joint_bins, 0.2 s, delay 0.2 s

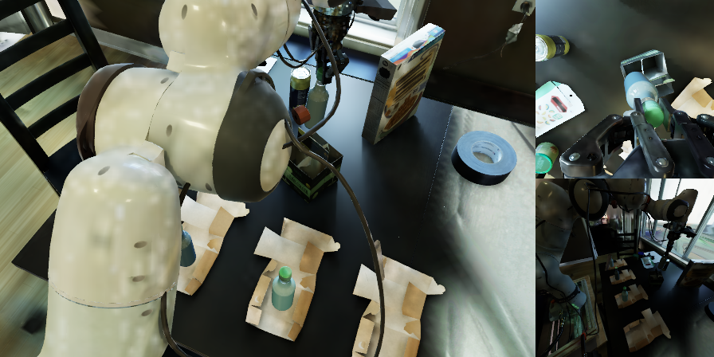R joints -2 39 -10 -69 6 107 -136, 727 -118 329, -1 0 -100, -81 -58 1, 25. Camera 0 -175 955, 56 14 -81, 24 -97 0

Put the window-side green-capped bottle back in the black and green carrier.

128 131 129 123 129 135 128 1
